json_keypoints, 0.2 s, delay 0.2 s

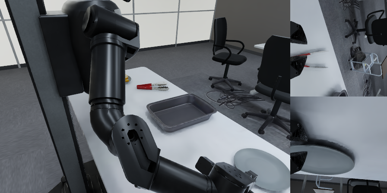R 395 -533 21, 83 17 -54, 53 11 84, 18. L 323 454 257, 74 -35 -57, -40 -92 3, 21. Camera -149 -746 624, 39 78 -49, 89 -45 0
{"right": {"points": [295.6, -553.0, 85.8, 384.6, -534.6, 5.2, 404.7, -530.5, 37.4]}, "left": {"points": [234.0, 495.2, 325.7, 315.0, 435.1, 257.6, 331.3, 472.4, 256.2]}}

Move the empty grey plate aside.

{"right": {"points": [301.3, -552.5, 81.0, 395.0, -533.0, 7.9, 405.5, -530.9, 24.7]}, "left": {"points": [234.2, 495.0, 325.8, 314.9, 434.4, 257.6, 331.6, 472.7, 256.2]}}
